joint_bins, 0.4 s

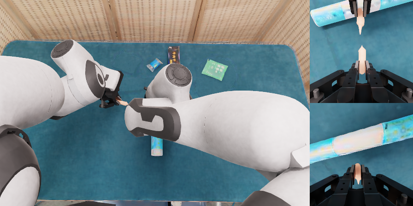R joints 12 20 21 -135 18 164 69, 457 65 81, 6 27 -96, -99 16 -1, 11. L joints -6 12 2 -140 -35 147 80, 472 186 80, -2 -30 -95, -99 14 -2, 11. Camera 169 8 872, 36 3 -93, 12 -99 1

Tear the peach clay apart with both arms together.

131 128 126 128 132 128 125 0 129 128 127 129 129 127 127 1
